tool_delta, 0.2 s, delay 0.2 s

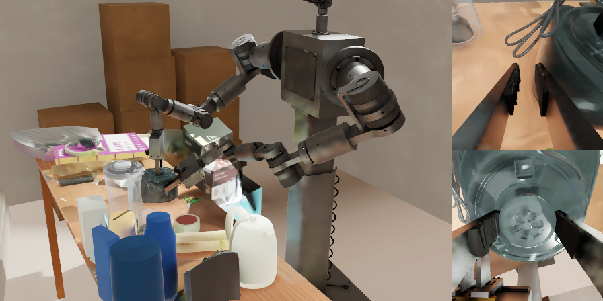R -284 787 1915, 1 100 0, 2 0 100, 55. L -240 830 1829, -80 59 -8, -16 -10 98, 16. Camera 911, 0 34 94, 100 0 0

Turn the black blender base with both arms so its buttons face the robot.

R500500500500500500459 L502500502500499501501
